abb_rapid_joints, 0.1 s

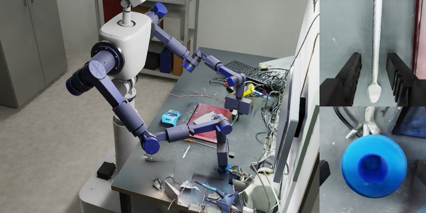R joints -43 86 50 -64 24 86 22, 572 -143 46, 17 4 -98, 20 -98 -1, 82. L joints 34 80 -34 -58 -44 87 63, 550 316 13, 0 0 -100, -98 17 0, 22. Base. Head 0 58. Camera 717 -1449 1272, -29 77 -56, 94 35 0
T_ROB_R: MoveAbsJ [-43.3,86.5,49.7,-64.1,24.1,85.7,22.0], vmax, fine, tool0;
T_ROB_R: g_MoveTo 82.0;
T_ROB_L: MoveAbsJ [34.3,80.3,-34.2,-57.7,-44.2,87.2,63.2], vmax, fine, tool0;
T_ROB_L: g_MoveTo 22.4;
Set_base [0.0,0.0,0.0];
Set_head [0.0,58.3];

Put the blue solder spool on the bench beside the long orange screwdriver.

T_ROB_R: MoveAbsJ [-43.6,86.9,49.7,-62.0,23.6,84.0,21.5], vmax, fine, tool0;
T_ROB_R: g_MoveTo 42.9;
T_ROB_L: MoveAbsJ [34.3,80.4,-34.2,-57.7,-44.2,87.1,63.3], vmax, fine, tool0;
T_ROB_L: g_MoveTo 21.4;
Set_head [0.0,58.2];
